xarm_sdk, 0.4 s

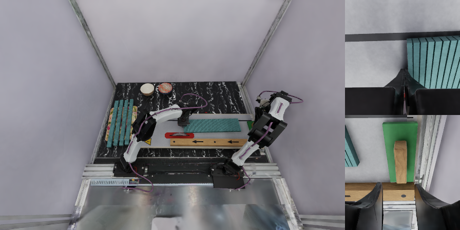R 270 -524 135, 17 0 -99, 2 -100 0, 47. L 291 -32 63, 33 0 -94, 0 -100 0, 0. Camera -219 7 979, 54 3 -84, 3 -100 -2
right.set_servo_cartesian([270.3, -523.9, 134.9, -179.9, -9.6, 0.9])
right.set_gripper_position(396)
left.set_servo_cartesian([291.4, -31.6, 62.5, -179.8, -19.3, 0.1])
left.set_gripper_position(0)

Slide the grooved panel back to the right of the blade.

right.set_servo_cartesian([283.9, -497.6, 130.5, -180.7, -10.3, -2.7])
right.set_gripper_position(495)
left.set_servo_cartesian([292.7, -75.8, 63.8, -179.2, -19.1, 0.2])
